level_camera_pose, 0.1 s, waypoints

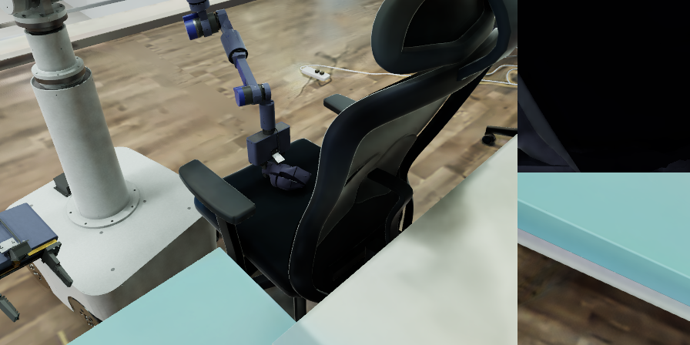R -331 540 355, 73 40 -56, -48 -28 -83, 82. L 44 861 1041, 7 99 -8, -77 1 -64, 43. Camera 1353, 0 64 77, 100 0 0
R417635339573540444452472417082 L511715510507599492423501436043

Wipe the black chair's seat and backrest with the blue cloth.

L510715509507599492424500435030
